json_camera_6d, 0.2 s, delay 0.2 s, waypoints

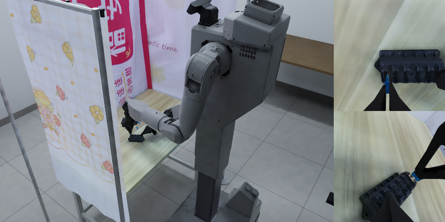R -164 153 2016, -82 57 -8, -57 -79 22, 0. L -237 138 2007, 0 83 56, 100 5 -8, 4. Base. Camera 1311, 0 -83 -56
{"right": {"position": [-0.164, 0.153, 2.016], "rotation": [-0.062, -0.230, -0.971, -0.571, -0.790, 0.223], "gripper": 0.000}, "left": {"position": [-0.237, 0.138, 2.007], "rotation": [0.096, -0.556, 0.825, 0.995, 0.052, -0.081], "gripper": 0.004}, "base": [0.000, 0.000, 0.000]}

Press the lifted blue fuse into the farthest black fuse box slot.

{"right": {"position": [-0.163, 0.153, 2.016], "rotation": [-0.071, -0.232, -0.970, -0.579, -0.783, 0.229], "gripper": 0.000}, "left": {"position": [-0.238, 0.142, 2.008], "rotation": [0.083, -0.562, 0.823, 0.993, 0.117, -0.020], "gripper": 0.000}, "base": [0.000, 0.000, 0.000]}
